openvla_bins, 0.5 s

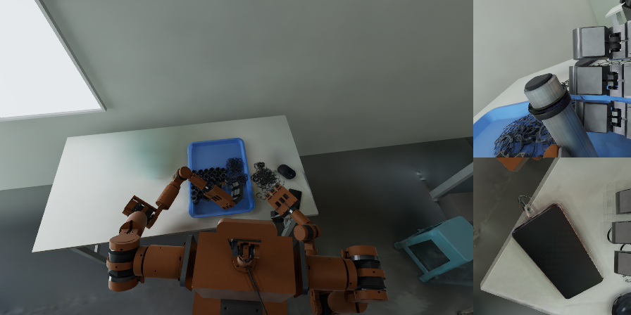R 251 310 1413, 43 68 59, -34 73 -59, 86, tips -130 -42 141, -190 -137 125, -167 -168 125, -141 -193 112. L -48 162 1502, 23 -74 63, 96 6 -28, 26, tips -135 63 125, -126 99 122, -98 121 122, -74 144 110. Camera 1399, 0 -56 -83

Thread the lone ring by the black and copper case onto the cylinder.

139 109 135 128 100 88 191 128 128 128 128 128 128 128 128 128 128 128 128 128 128 128 128 128 128 54 128 128 128 128 128 128 128 128 128 128 128 128
